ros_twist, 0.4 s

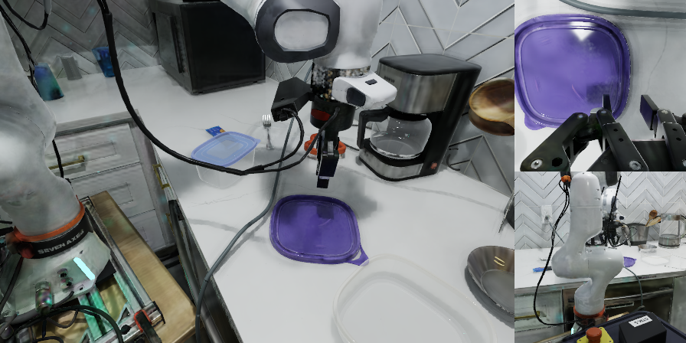R 433 -352 71, -3 0 -100, 78 63 -2, 38. Camera 39 -600 398, 55 61 -57, 74 -67 -2

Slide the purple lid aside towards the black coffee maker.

twist: {linear: {x: 0.002, y: -0.006, z: -0.029}, angular: {x: 0.00, y: 0.00, z: 0.01}}
gripper: {position: 0.038}
